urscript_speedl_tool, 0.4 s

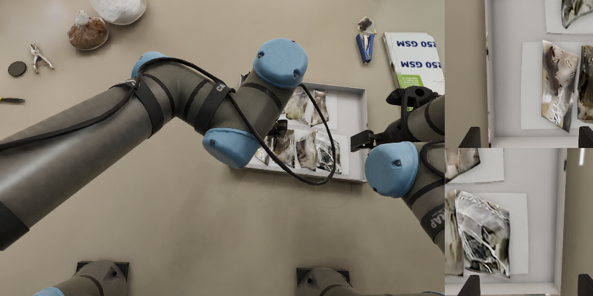R 391 578 157, 0 100 0, 99 0 -13, 87. L 77 579 200, 0 100 0, 99 0 -13, 88. Camera 695, -1 96 28, 100 1 0

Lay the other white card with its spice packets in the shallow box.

halt
